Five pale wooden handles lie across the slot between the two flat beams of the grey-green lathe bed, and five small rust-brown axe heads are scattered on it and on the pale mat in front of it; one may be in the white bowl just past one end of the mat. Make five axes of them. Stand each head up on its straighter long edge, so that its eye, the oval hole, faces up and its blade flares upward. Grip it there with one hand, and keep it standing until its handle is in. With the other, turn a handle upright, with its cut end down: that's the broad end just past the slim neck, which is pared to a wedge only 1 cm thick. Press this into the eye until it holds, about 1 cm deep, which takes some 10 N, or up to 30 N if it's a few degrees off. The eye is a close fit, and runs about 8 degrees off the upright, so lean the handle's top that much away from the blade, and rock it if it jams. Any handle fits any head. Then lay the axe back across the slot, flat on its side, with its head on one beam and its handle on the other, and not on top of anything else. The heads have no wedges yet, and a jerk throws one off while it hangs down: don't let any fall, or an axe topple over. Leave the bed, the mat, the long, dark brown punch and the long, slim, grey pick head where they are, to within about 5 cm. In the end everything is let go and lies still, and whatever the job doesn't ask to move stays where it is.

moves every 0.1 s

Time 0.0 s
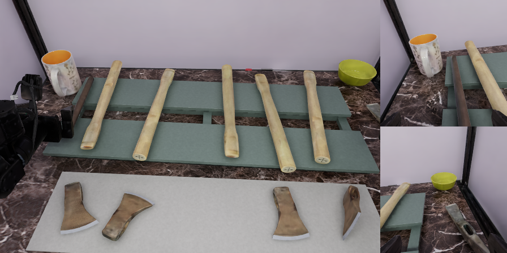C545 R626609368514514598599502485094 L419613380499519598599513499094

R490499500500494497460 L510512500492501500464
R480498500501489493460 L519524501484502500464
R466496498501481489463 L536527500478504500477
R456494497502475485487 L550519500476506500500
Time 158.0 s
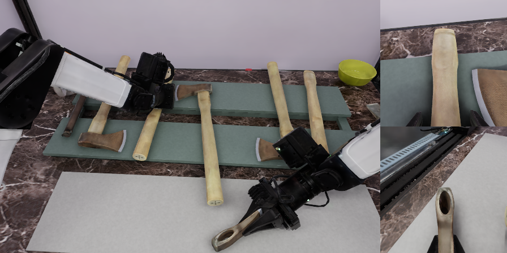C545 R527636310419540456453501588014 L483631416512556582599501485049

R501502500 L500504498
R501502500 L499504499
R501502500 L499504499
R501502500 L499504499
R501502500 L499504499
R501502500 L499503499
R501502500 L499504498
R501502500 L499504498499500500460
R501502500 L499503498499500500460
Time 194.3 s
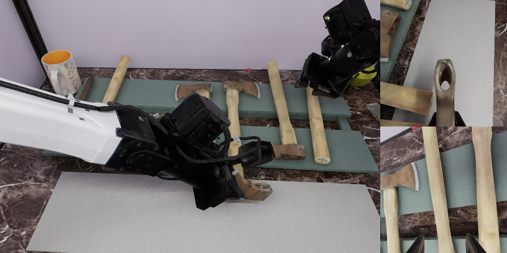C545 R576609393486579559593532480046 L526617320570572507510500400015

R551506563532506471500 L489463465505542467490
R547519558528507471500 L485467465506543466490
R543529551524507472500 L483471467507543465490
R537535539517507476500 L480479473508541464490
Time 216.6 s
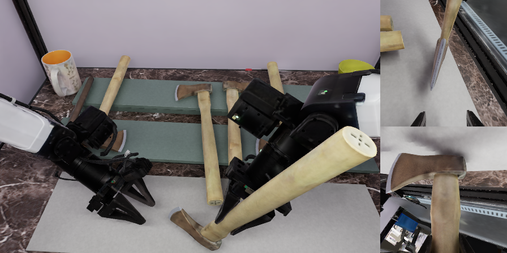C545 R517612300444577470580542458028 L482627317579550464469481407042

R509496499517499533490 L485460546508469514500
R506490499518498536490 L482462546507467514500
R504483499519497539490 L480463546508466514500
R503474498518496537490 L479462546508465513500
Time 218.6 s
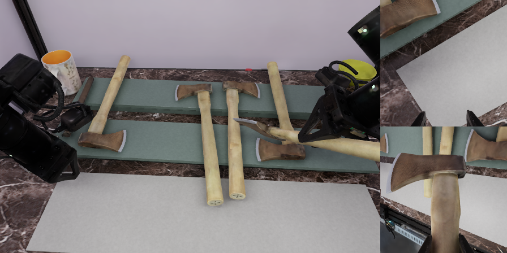C545 R553591331453585523588547505028 L444613331519595526583499445042

R518476575525502497490 L513462530519498491500
R519475576526501497490 L513462530519498491500
R520474577526501497490 L513463530519498491500
R520471579527501497490 L513465528518499492500
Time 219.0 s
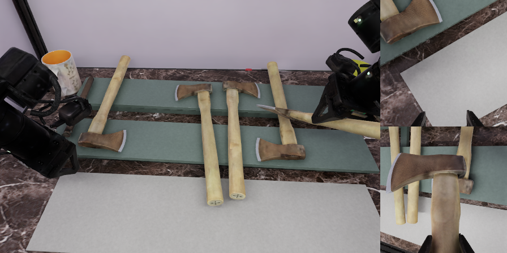C545 R566596348469590531595532502028 L445609334521593532584500445042

R520469583529501498490 L511474524514499493500
R521468584529501497490 L509484518510499495500
R523467585529502497490 L507493513506500497500
R524467585528502496490 L505496509504500498500
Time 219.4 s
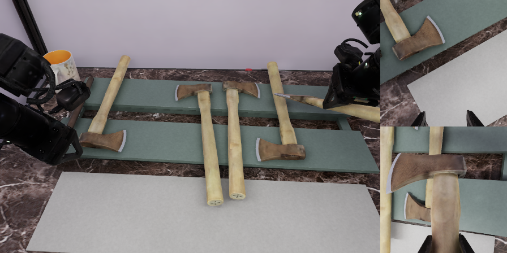C545 R579601364482591538598519500028 L447604338525588540584501446042

R525467585528502495490 L504498506
R526469584527502494490 L502500503
R528470584527502494490
R529473581526502493490 L500502499
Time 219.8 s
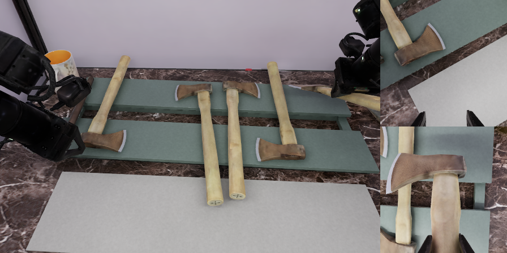C545 R591606380495590542600507497028 L448603339526587542584501446042

R531476579526501493490 L500503498
R526478569523501495490 L500503498
R521479559520500497490 L499502498
R510469548520500499490 L499502499
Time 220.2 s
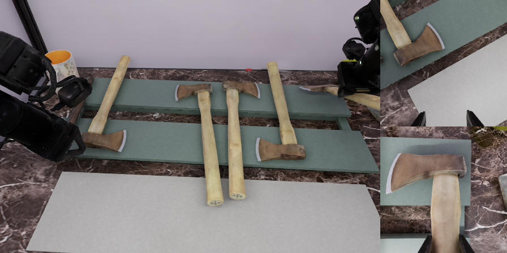C545 R602615390505591542600497495028 L448603339526587542584501446042

R500460541521499502490 L499502499
R494453537522498503490 L499502499
R493450536523498504490 L499501498
R493451536523499504490 L499501498
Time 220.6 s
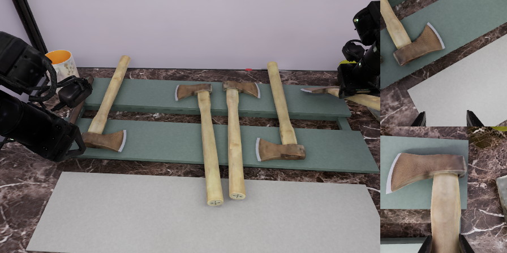C545 R603616391506591542600495496028 L448603339526587542584501446042

R493452535522499505490 L499501498
R493454533521499505490
R494458529519499504490
R495466523516499504490
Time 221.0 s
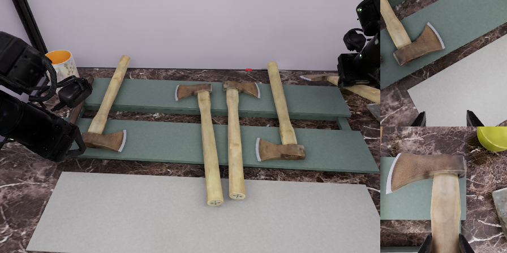C545 R602610396505587550600497496028 L448603339526587542584501446042

R496474516512500503490
R496482512509500503490
R497489509506500502490
R498496506504500502490
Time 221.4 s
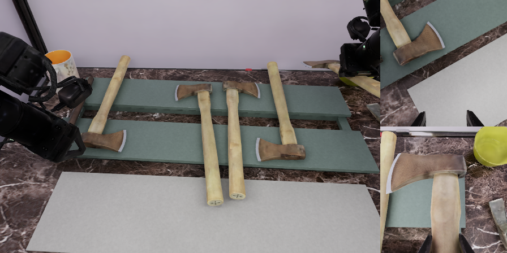C545 R602604399504582557600499496028 L448604339525587541584501446042

R498500503
hold
R500502500
R501503498
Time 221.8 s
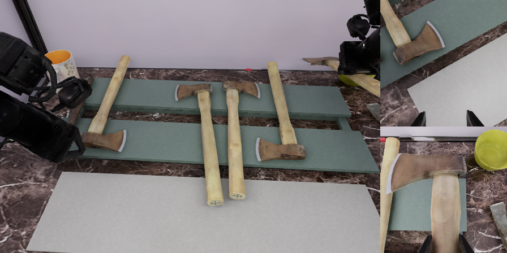C545 R601604400503581559600499496028 L448604339525588541584501446042

R501503498
R501503498
R501503498
R501504498
R501504498
R501503498
R500507505505500500490
R499510511511501501490
R499521511515501501490
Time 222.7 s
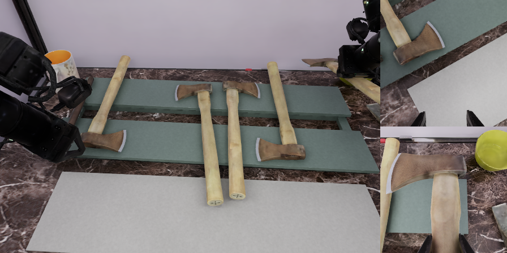C545 R601607400502579562600500496028 L448603339525587541584501446042

R499526512516501500490
R499525511518501500490
R498520512520501499490
R498513513523501499490
